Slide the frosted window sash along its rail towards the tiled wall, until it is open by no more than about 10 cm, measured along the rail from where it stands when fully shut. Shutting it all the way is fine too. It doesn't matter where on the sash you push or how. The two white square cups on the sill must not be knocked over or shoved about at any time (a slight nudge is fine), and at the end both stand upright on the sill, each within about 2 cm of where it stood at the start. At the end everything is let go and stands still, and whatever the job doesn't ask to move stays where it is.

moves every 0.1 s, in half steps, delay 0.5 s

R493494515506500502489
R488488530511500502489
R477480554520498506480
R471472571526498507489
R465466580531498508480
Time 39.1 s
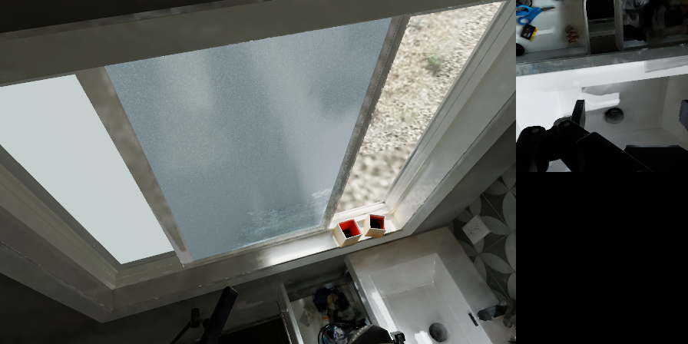C555 R610788279517597515480488597088e493708215

R466462583532498506489
R465462580532496506479
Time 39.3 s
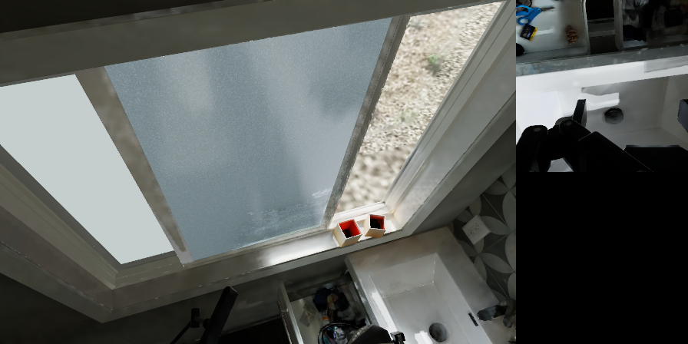C555 R609788280517597517480487597076e493708215

R465462580532496506489
R465462577532496506479
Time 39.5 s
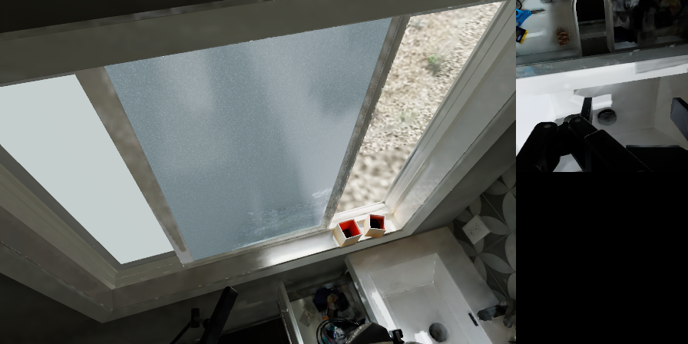C555 R607787285515596522480481596065e493708215

R466462578533496504489
R466462578533496504479
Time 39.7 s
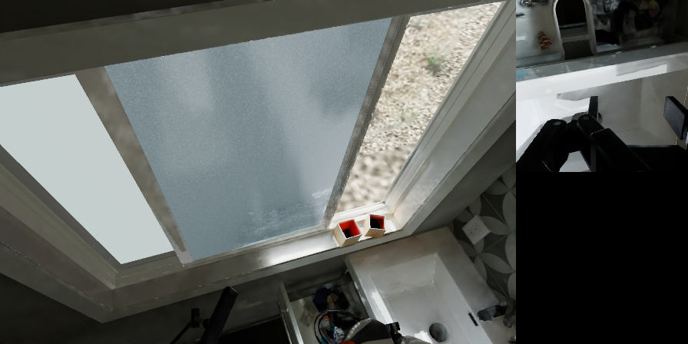C555 R604785291513595529481473595055e493708214

R465462577532496506489
R465464577532498506479
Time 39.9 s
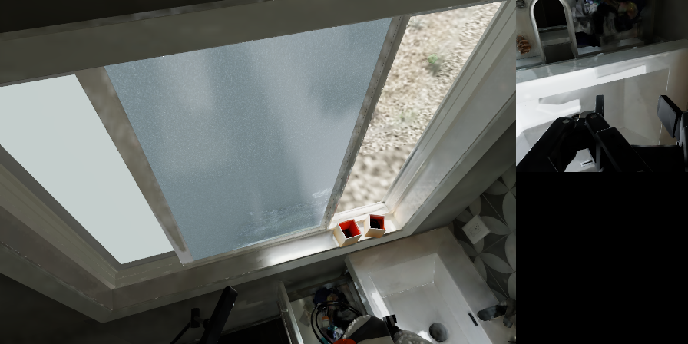C555 R601782298511593536481466592044e492708214

R466464578533498507489
R466466578533498507478
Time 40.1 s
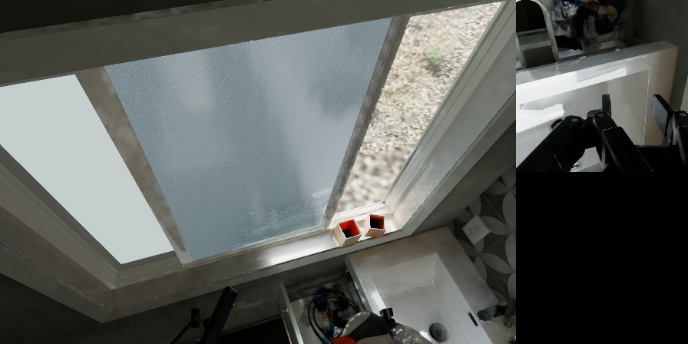C555 R598779306508589545482457588033e492708213

R469470578532496506488
R471474579532496506489
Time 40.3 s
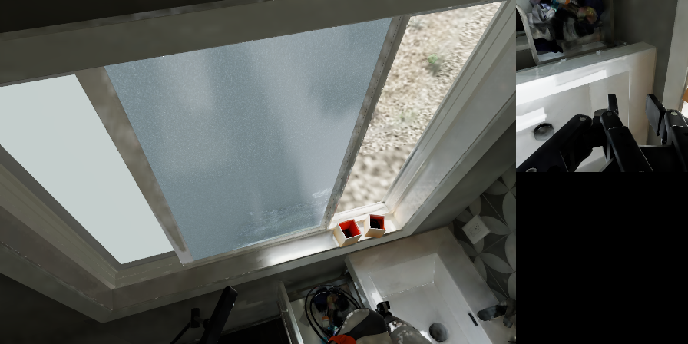C555 R595777312506585552482450584022e492708213

R471476579532498506500
R472476580532498506500
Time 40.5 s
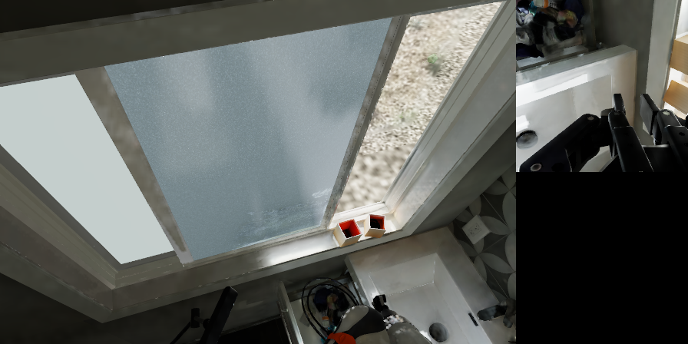C555 R593775317505582557483444581012e492708213

R472476580532498506500
R474474581532498506500
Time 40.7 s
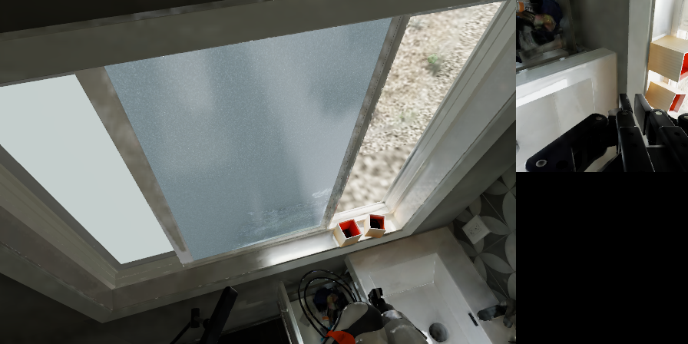C555 R589771325502576565484436575001e493708212

R475474584532498506500
R476472585532498506500
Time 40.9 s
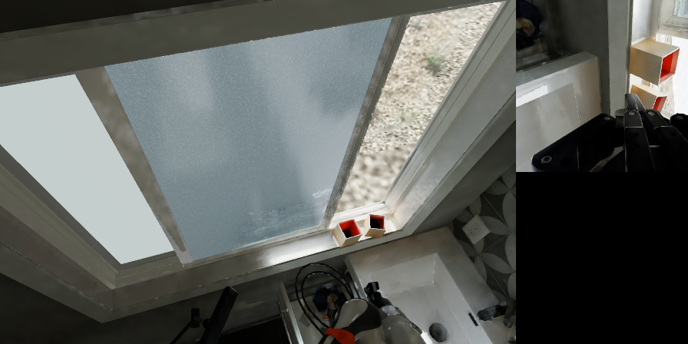C555 R586769331501570571485430569000e494708212

R477472587532498506500
R479472589530498505500
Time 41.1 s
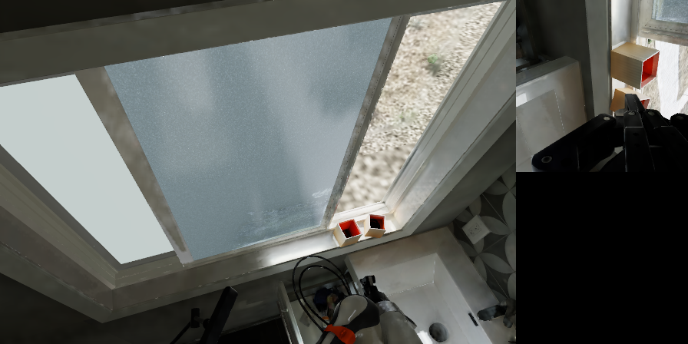C555 R584768335499566575486426565000e495708213

R478474590530500505500
R478474593530500505500
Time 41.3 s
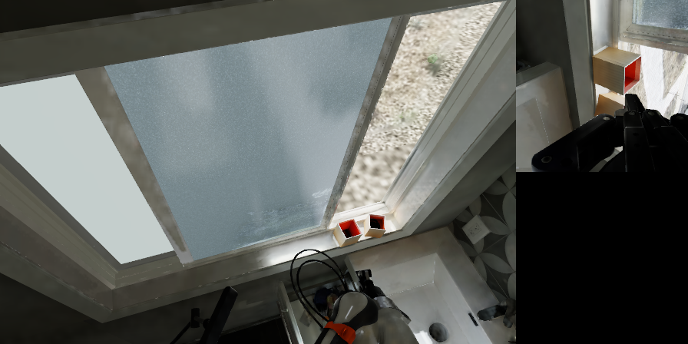C555 R581766341497560580487420559000e496708213

R478476593530500505500
R480478594530500505500
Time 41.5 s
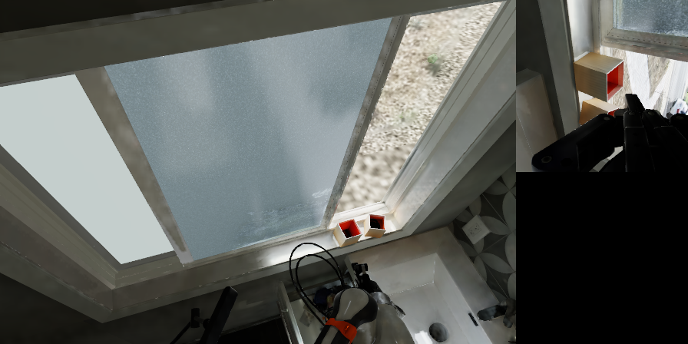C555 R579764347496553585488415552000e497708214

R483478593530500505500
R483480593530500505500
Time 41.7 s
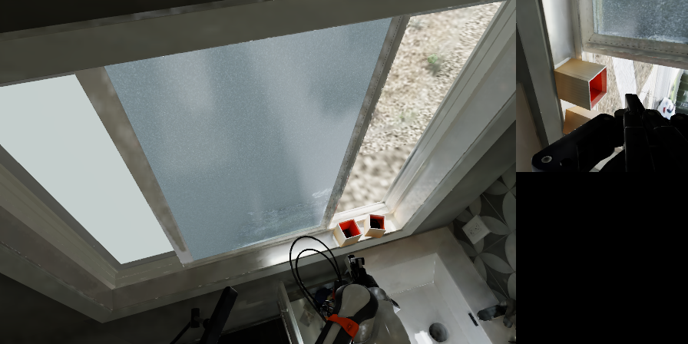C555 R576762353494546588490412546000e499707216

R484482595530500505500
R492488571521502504500
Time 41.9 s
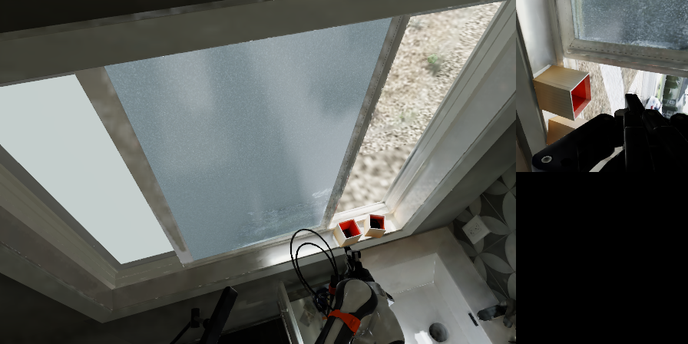C555 R573760361492537593492407537000e502708218

R494490565519502503500
R495488559519502503500
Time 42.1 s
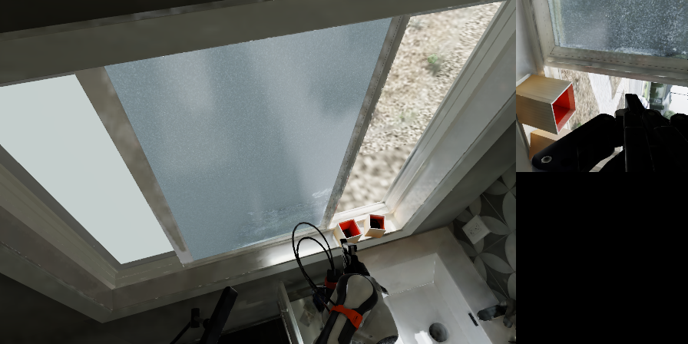C555 R571758366491532594493405531000e504708220

R495488552518502502500
R496490547515500503500
